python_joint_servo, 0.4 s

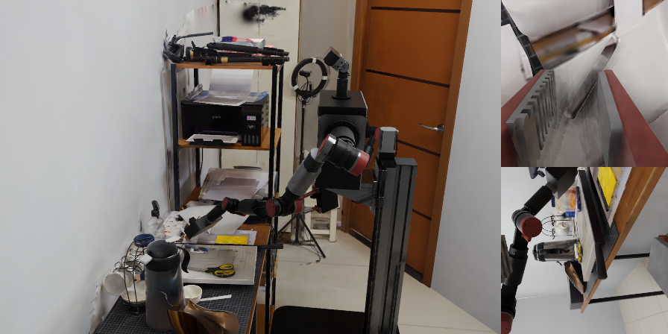R joints 63 -50 -140 -92 39 -41 64, 115 -196 120, 80 57 -17, -14 -10 -98, 70. L joints -117 -113 138 -36 23 30 -40, 593 -7 25, 61 -35 -71, -49 -87 0, 22. Camera 84 1768 1005, 13 -93 -34, -99 -14 0
right.servo_j([1.096, -0.872, -2.447, -1.599, 0.686, -0.720, 1.113])
right.gripper.move(0.070)
left.servo_j([-2.035, -1.969, 2.409, -0.621, 0.401, 0.525, -0.701])
left.gripper.move(0.022)

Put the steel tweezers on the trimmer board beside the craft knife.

left.servo_j([-2.049, -1.982, 2.401, -0.573, 0.420, 0.496, -0.722])
left.gripper.move(0.021)
